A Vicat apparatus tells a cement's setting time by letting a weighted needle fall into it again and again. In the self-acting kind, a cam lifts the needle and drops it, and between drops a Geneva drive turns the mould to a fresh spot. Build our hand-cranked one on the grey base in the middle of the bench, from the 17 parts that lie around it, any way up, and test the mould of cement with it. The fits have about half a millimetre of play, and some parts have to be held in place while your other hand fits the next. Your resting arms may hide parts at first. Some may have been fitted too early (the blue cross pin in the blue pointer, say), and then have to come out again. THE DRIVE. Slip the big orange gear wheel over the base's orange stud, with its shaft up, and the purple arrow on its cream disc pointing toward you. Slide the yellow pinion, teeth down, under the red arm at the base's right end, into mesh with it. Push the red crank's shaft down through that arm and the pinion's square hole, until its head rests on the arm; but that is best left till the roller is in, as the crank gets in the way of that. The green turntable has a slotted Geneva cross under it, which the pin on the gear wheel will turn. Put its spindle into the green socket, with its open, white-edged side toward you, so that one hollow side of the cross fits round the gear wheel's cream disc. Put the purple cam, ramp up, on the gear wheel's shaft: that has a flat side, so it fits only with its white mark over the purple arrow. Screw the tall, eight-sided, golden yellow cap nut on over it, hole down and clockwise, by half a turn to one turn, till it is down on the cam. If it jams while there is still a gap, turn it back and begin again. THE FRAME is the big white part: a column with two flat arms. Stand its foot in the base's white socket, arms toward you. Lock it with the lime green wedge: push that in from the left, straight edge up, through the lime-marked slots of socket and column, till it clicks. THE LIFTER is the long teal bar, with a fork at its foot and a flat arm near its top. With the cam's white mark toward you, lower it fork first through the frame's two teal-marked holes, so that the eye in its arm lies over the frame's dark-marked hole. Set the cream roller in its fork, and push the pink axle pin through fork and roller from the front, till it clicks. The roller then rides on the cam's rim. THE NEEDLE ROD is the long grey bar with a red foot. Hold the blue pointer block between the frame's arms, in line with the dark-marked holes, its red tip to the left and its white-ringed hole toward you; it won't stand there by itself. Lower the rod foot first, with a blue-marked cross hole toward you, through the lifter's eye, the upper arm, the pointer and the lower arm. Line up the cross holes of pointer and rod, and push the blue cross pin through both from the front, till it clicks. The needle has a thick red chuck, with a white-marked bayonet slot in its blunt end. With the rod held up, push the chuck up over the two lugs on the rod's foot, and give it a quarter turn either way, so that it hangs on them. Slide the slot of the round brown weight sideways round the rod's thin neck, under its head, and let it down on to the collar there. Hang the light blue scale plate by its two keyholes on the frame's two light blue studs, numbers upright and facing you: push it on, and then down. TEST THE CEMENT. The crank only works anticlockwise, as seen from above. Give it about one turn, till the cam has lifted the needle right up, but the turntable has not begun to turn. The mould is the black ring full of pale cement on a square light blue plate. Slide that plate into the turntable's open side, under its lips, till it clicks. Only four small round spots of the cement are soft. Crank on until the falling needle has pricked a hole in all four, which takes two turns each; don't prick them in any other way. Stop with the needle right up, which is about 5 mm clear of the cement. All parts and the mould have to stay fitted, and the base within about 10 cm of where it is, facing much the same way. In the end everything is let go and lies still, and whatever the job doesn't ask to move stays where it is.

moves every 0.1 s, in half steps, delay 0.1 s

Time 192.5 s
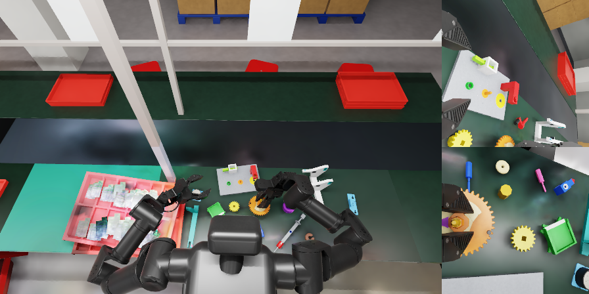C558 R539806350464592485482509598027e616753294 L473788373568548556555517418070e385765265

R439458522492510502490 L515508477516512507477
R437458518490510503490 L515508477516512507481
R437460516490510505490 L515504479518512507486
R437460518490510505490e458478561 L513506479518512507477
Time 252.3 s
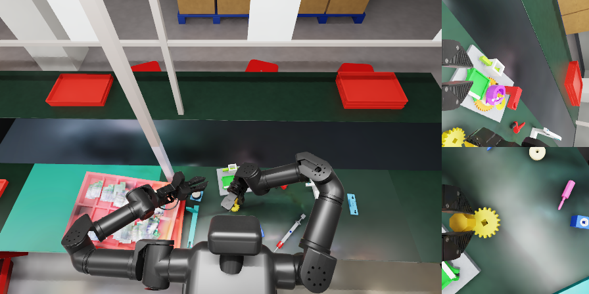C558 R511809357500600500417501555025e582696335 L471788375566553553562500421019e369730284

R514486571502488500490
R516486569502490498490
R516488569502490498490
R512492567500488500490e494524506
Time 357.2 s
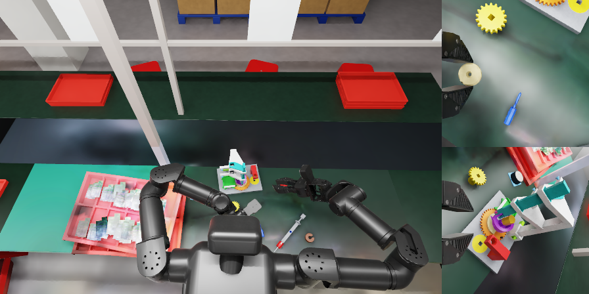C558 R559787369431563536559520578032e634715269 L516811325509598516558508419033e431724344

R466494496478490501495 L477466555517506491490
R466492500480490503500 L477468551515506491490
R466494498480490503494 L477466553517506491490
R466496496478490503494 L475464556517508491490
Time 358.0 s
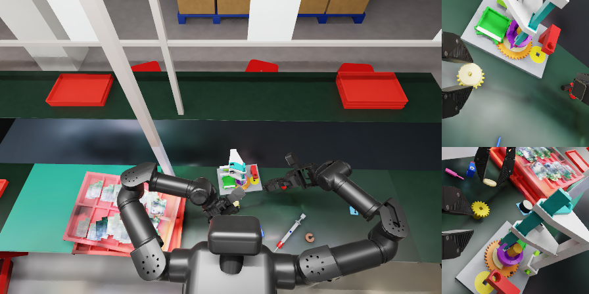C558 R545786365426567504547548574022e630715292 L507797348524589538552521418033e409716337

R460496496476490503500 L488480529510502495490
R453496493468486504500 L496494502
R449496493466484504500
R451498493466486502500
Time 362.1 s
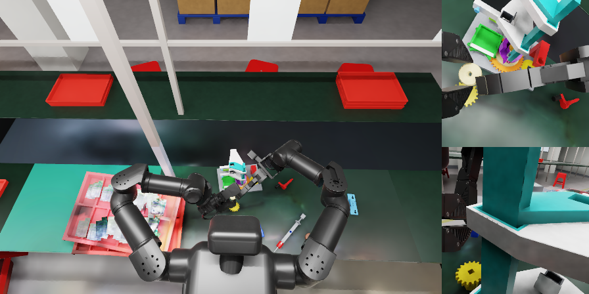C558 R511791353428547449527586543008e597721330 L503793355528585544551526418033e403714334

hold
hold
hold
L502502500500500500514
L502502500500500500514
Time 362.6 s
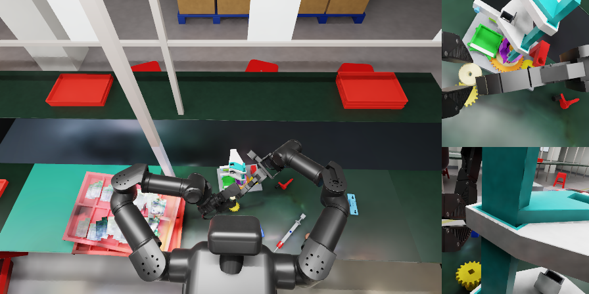C558 R511791353428547449527586542008e597721330 L503793355528585544551526418034e403714334

L500502500500500500512
L498502500500500500505
hold
hold
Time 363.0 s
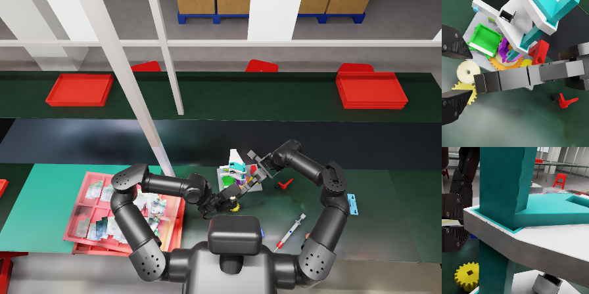C558 R510790353428547449527587542008e597721330 L504793355529585544551525418045e403714334

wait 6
L496492496
L494486494
L491466488
L489452481
R510502505506498500492 L475448491504500492500
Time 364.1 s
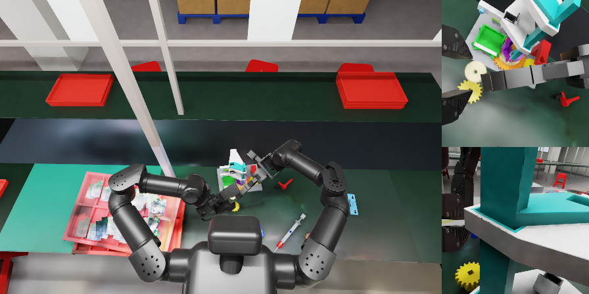C558 R510790353428547449527587542008e597721330 L502789352528586543551525418045e400713332

R521504511510496501492 L464452502505500486500
R539504522518492501492 L453478523505498480500
R554508529524490501492 L452500539504498474500
R543504523520492501492 L458512533501496480500
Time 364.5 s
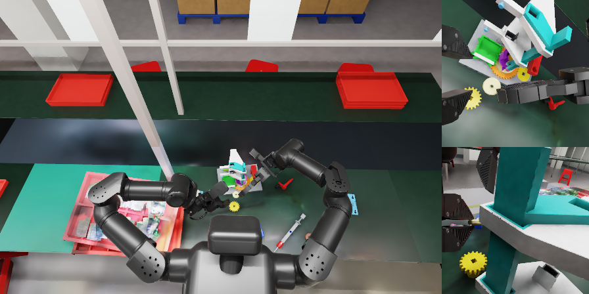C558 R516792356431552451524582552008e599720329 L494783355538580546554521419045e387713320

R547506523520492499492 L460510532503496478500
R556508527526488500492 L456510541504498474500
R548506525522492501492 L456516531501496480500
R541508522520492501492 L458516533501496480500
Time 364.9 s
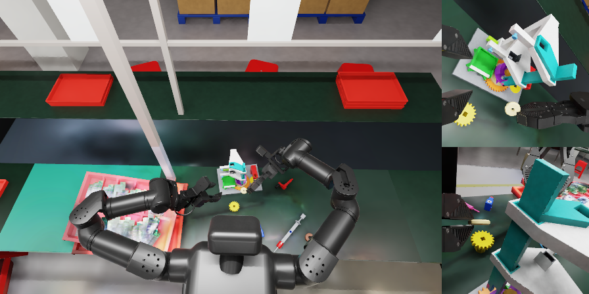C558 R525793362434560455520572566008e604717326 L486784362550572549557515420045e375719304

R542510528526488500492 L452514541502498474500
R537508524522490499492 L454518535501496480500
R527510520520490501492 L454520535499494480500
R523516525526488500492 L452516543502496474500
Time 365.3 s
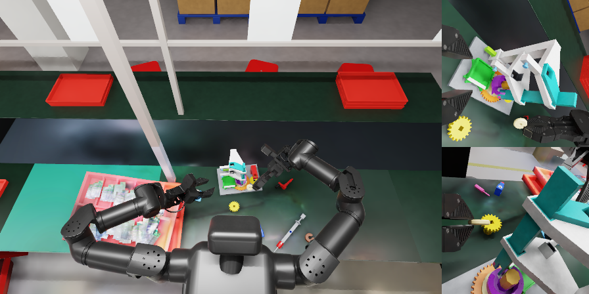C558 R533795367437567461516560578008e608716322 L478787369559562551560508421045e370722291

R521516519520492501492 L450520539503496480500
R513518521522490501492 L473516518500498492500
R510526529532486500492 L492504506
R498532530534484500492
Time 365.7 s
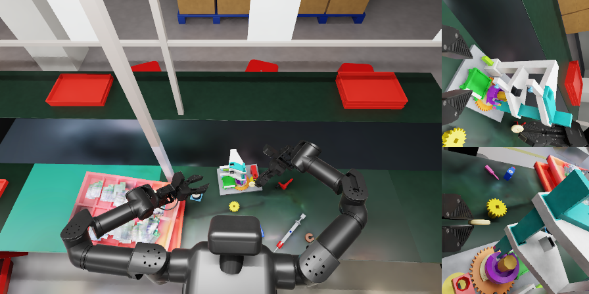C558 R537799374440574471507542591008e611717320 L471789375567553553562500421045e369723287

R490534527532486500492
R483532523530486500492
R485528517524488501492
R489524513520490501492
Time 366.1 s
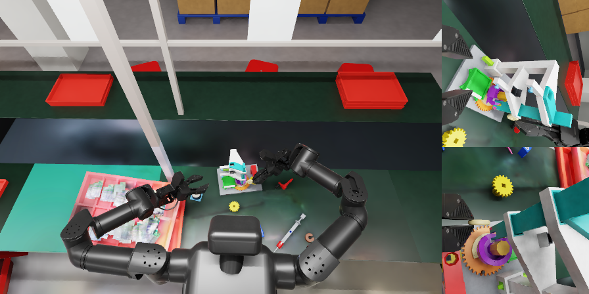C558 R535805380442580483498519598008e612720319 L471789375567553552562500421045e369723287

R492516504510494499492
R494512502508496500492
R492512508510496499492
R492514504510494499492
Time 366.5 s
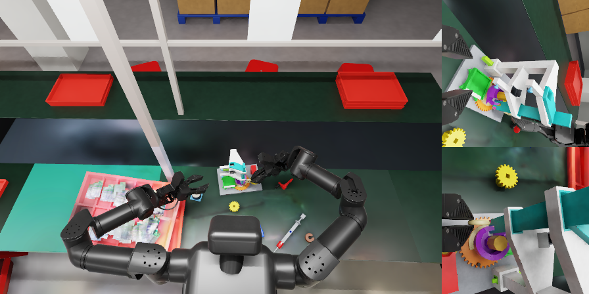C558 R533808383443581489493509599008e611721319 L471789375567553552562500421045e369723287

R492514506510494499492
R492512506508496502492
R494512506508496502492
R496510504508496500492
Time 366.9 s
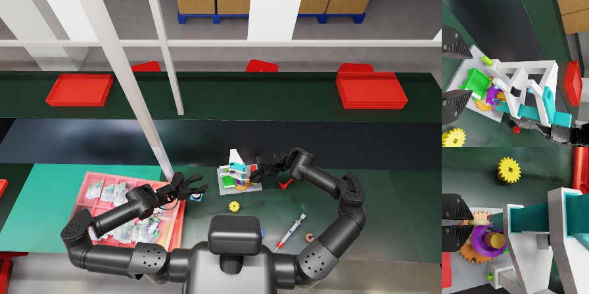C558 R532809384443582493490502600008e611722319 L471789375567553553562500421045e369723287

R498506500
R498504498
hold
hold
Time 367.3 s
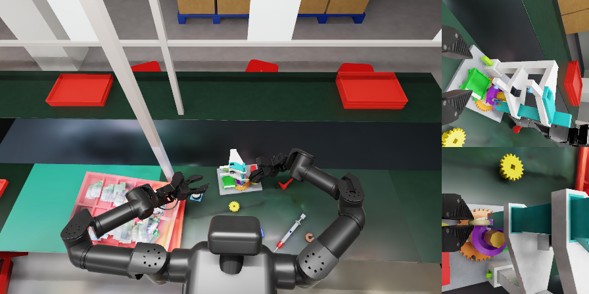C558 R531810385443582495489499599008e611723319 L471789375567553553562500421045e369723287

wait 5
R496504498
R490506499
R488508497
R488510497
R488510497
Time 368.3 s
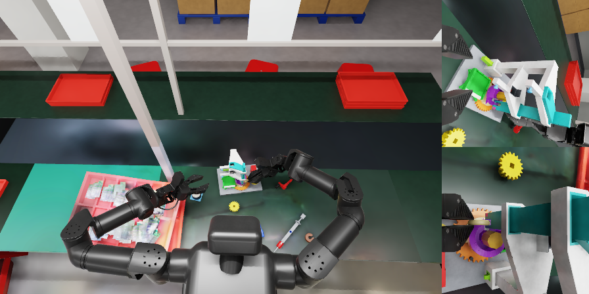C558 R530812385443582495489499599008e610723320 L471789375567553553562500421045e369723287

R488510497498500500492
R494506498
hold
hold
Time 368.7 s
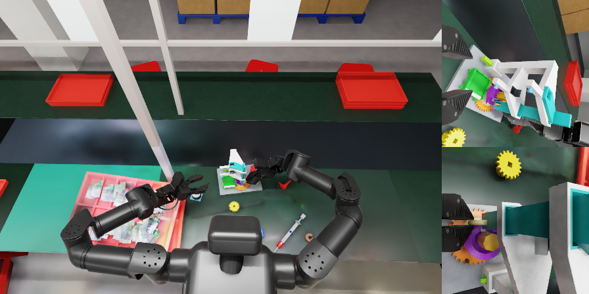C558 R528813385443582494488499599008e609724321 L471789375567553553562500421045e369723287

hold
R496502500
R490504499
R486504499
R486504497
R490502497
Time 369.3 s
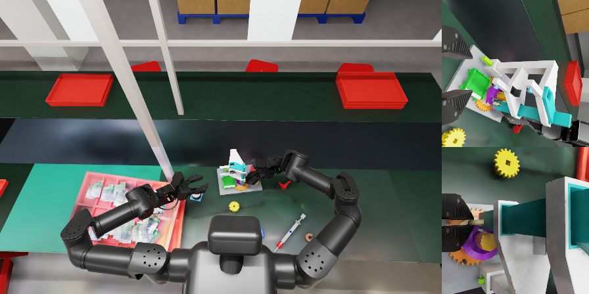C558 R526814385443582494489499599008e608724321 L471789375567553553562500421045e369723287

R496500498
hold
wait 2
R500500500498498500514
R500500500498498500506
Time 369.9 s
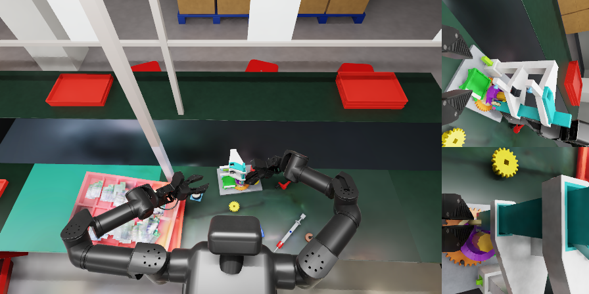C558 R525815384443582494489499599008e608725322 L471789375567553553562500421045e369723287

hold
hold
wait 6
R504492500
R510484501
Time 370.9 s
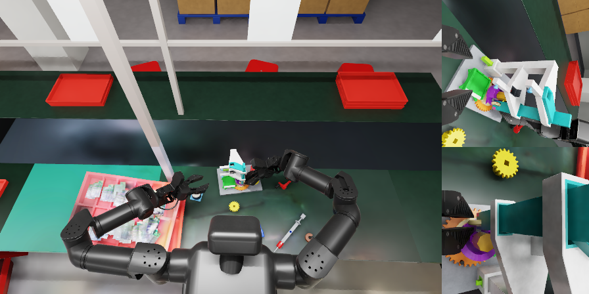C558 R525814384443582493488500599014e608724322 L471789375567553553562500421045e369723287

R526462500500504498500
R538446498500506498500
R524456473498516492500
R509474445495528484500
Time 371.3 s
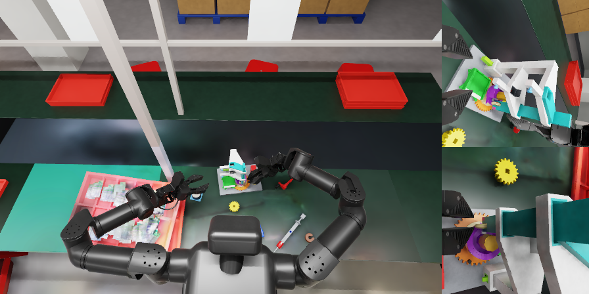C558 R530808383445583494492502600014e612721319 L471789375567553553562500421045e369723287

R495484452497516490500
R497488454498516492505
R501490444493528486505
R495488456495516490505
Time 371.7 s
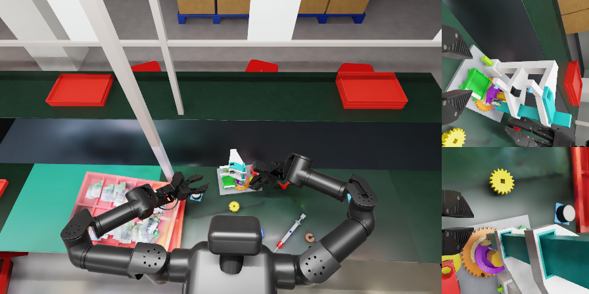C558 R531806372452588500511506599016e616716314 L471789375567553553562500421045e369723287

R490490461497514490506
R493496446495526486500
R487494453497516490500
R483498455498516492500
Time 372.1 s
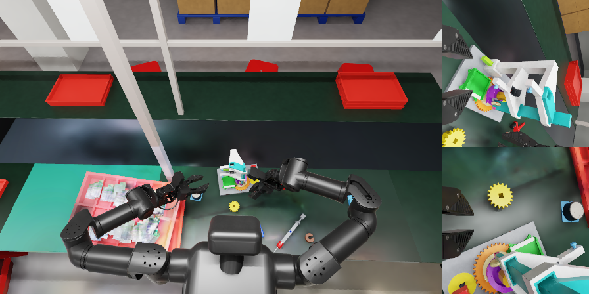C558 R530805363459591503526509596021e617715314 L471789375567553553562500421045e369723287

R480504441495524488500
R479502445493516490500
R477504449495516490507
R477508443495522488507
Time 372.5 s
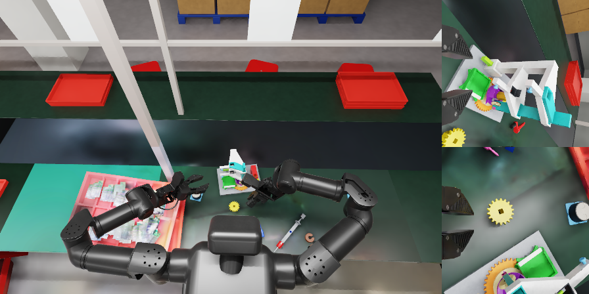C558 R526805352467594505541509591023e614716317 L471789375567553553562500421045e369723287

R474510439493516488505e473498526
R473514444493518488500e472496528
R470514442495520488500
R472514438495518488500
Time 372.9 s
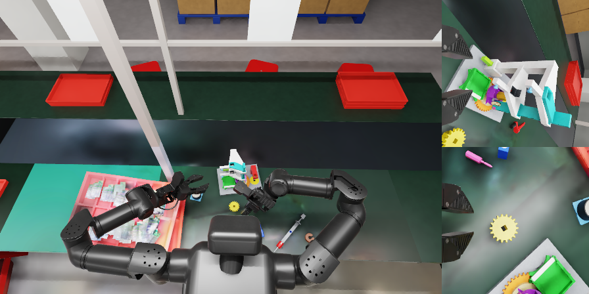C558 R520807341476597506556508582028e608717322 L471789375567553553562500421045e369723287

R470516434493518488500
R468518434493518488500
R466518432493518488500
R479512455496510494500
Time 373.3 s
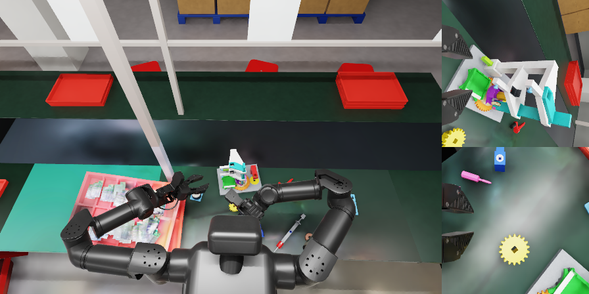C558 R514810328486599506569506572028e600720328 L471789375567553553562500421045e369723287

R479512455496510494500
R475514449495518490500e453518523
R468516434491516490500e442518528
R481510457496510492500
